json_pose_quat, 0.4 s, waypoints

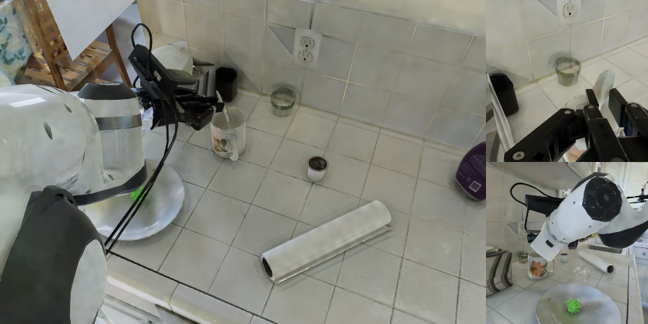R 751 109 160, 76 -53 -37, -57 -82 2, 19. Camera 160 -187 760, 59 23 -77, 36 -93 0
{"arm": {"position": [0.751, 0.109, 0.160], "rotation": [0.176, 0.792, -0.239, 0.533], "gripper": 0.019}}

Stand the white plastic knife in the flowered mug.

{"arm": {"position": [0.762, 0.108, 0.120], "rotation": [0.169, 0.786, -0.239, 0.544], "gripper": 0.000}}
